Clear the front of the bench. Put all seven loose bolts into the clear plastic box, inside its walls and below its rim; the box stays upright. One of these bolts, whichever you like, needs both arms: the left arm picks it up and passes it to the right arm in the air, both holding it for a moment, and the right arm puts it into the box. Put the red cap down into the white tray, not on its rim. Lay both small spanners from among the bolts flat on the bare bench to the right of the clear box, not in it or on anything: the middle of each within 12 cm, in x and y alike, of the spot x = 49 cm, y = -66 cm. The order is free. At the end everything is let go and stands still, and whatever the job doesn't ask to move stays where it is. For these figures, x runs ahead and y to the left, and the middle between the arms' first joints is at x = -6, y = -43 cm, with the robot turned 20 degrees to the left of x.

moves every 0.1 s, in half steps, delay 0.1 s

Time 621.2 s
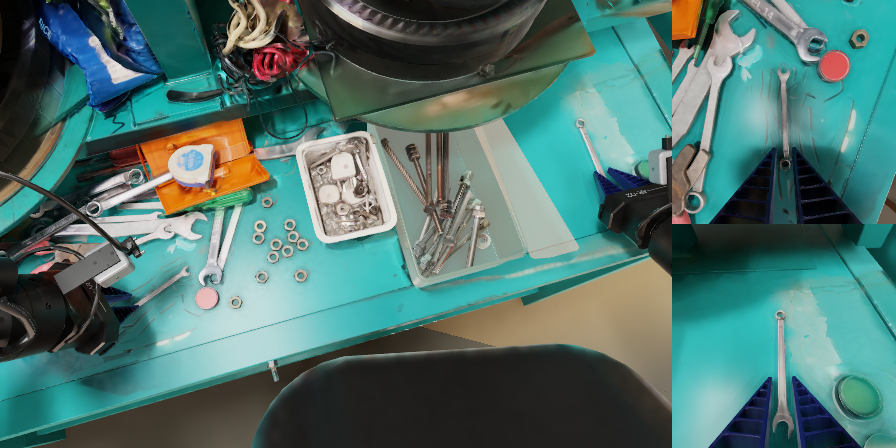C574 R599684328480556580597500525021e598643208 L427681277533591525560500420018e382572217

L500518498
L500512500
L500506500
L502504500
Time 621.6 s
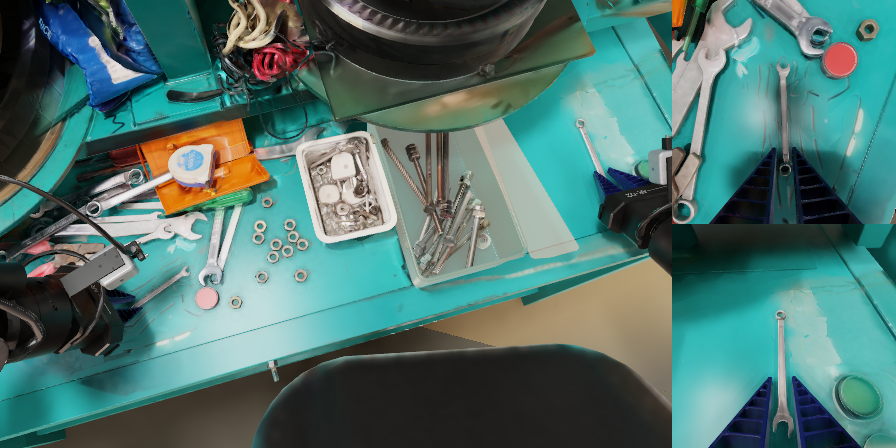C574 R599684328480556580597500525021e598643208 L427685276533591525560500420018e381576217

L500502500500500500482
L500502500500500500482
L500500498500500500494
hold
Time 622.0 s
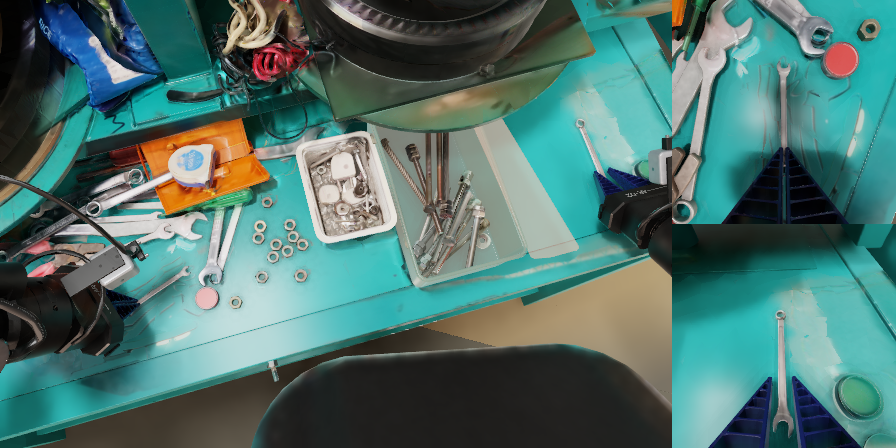C574 R599684328480556580597500525021e598643208 L427685277532591525560500420005e381576217

hold
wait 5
R500476500 L500476500
R500452500 L502452500
R505414493502500500506 L522426513502506500496
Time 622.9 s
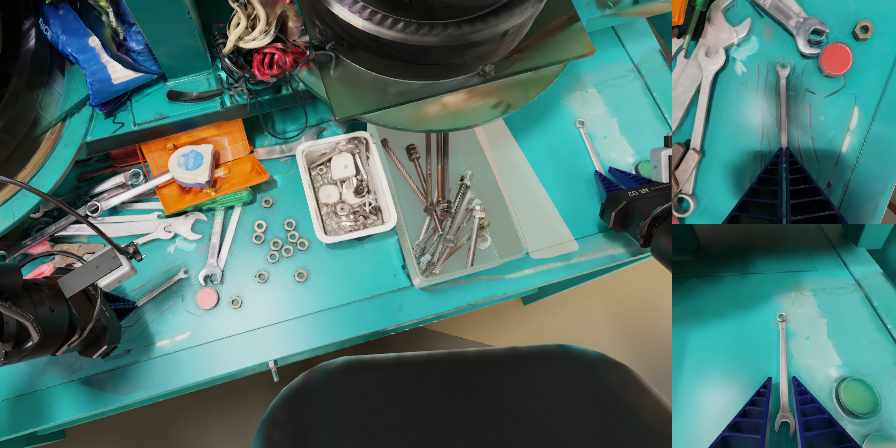C574 R599679328479556580597500525021e600641208 L427681276532592524561499421005e382572217

R506392485502500500506 L544414518502512498496
R480394471501486496500 L582426532505524493496
R449408459499472496500 L610444540505532491496
R416440452499460496500 L628452540508534489496
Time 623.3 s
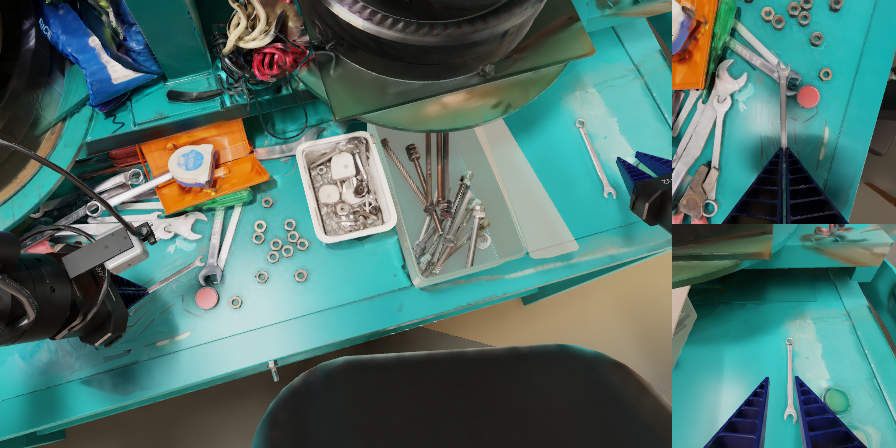C574 R596660323474556578595500532027e606636208 L438668279537591520551498414005e383571219

R394466449499452494500 L630456541510534489496
R382482447497446493500 L632462537508534489496e523620594
R382486451495444493500 L630464535505530491496e544604605
R377488454497446495500 L625470530505526491496
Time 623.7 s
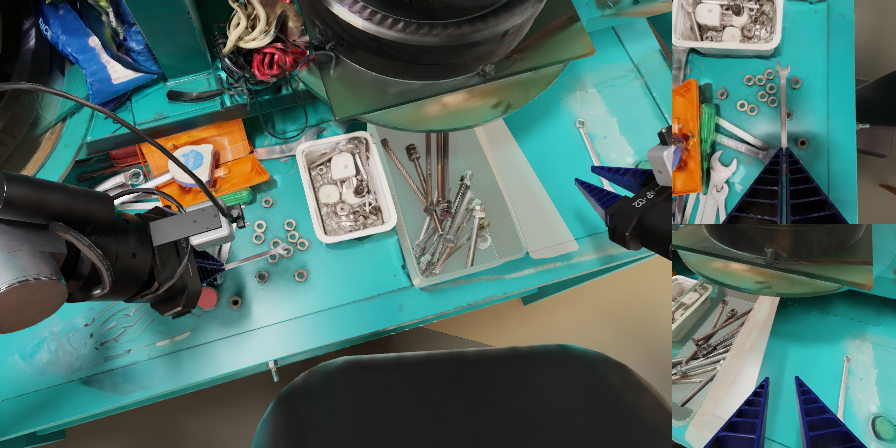C574 R574653313450559563577497563027e611631209 L465661285548587513529498404005e385594234

R375488456497446495500 L620474525505526493496
R373490458497446495500 L586482518503520494496
R372492462499448496500 L557486514503514496496
R370494461497448495500 L525494508
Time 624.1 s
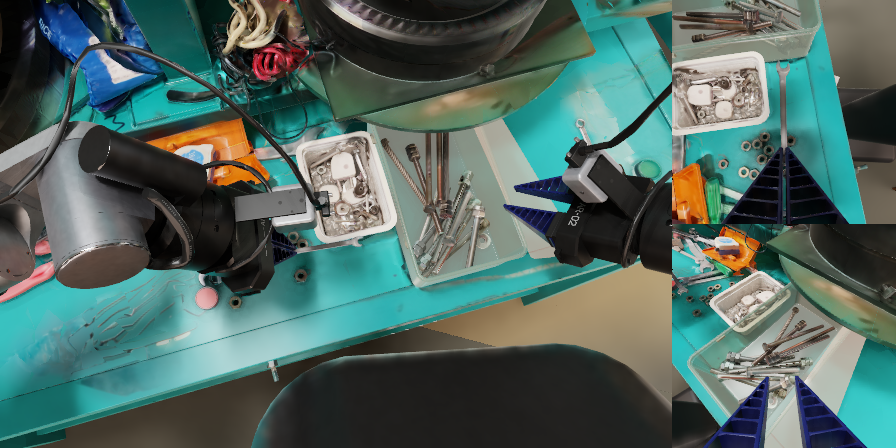C574 R545651303431563536544497590027e613628225 L487656289554584506512499401005e395605251

R370494463497446495500 L509496505
R372496466497446495500
R372498464497446495500
R389500468496452497500
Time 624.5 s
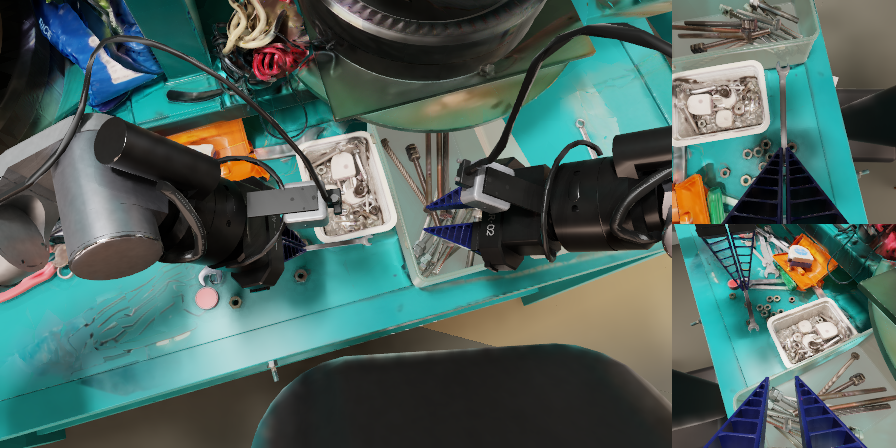C574 R521650296425566510511498599027e609628243 L488656290554584506512500401005e397606253

R409502475496460497500
R437512485498480498500
R455518492
R467522493
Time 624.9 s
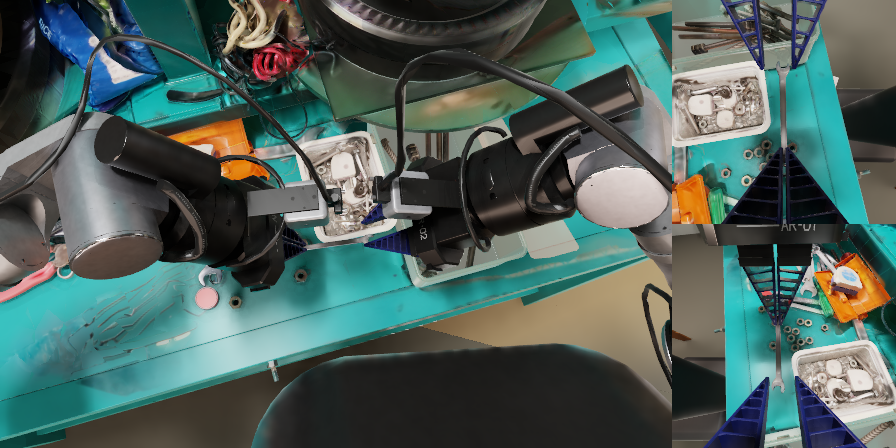C574 R504652292426567493489499599027e598628258 L488656290554584506511500401005e397606253

R471522494
R482514496498498502473
R492504497498500502473
R498500500500500500486
